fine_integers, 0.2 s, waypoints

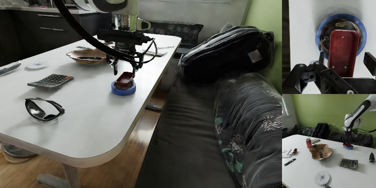R 681 -74 55, -3 2 -100, -46 89 3, 71. Camera 269 -507 322, 66 55 -51, 66 -75 4
68138,-7400,5477,7450,-30296,-336,7139

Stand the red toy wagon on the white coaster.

68946,-7328,4367,7102,-30545,-5,7214
